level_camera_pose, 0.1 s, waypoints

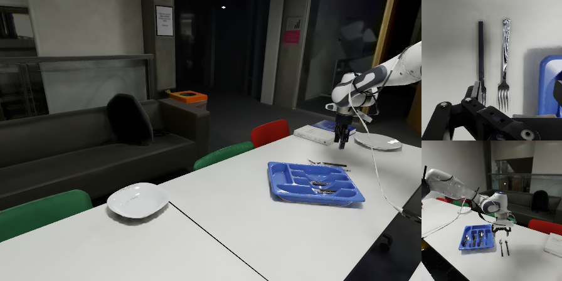R 631 486 1209, 0 100 -1, -17 -1 -99, 88. Camera 615, 1 37 93, 100 -3 0
R658621552500600499483499401088

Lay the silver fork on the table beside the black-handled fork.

R658622553500600500483500401088
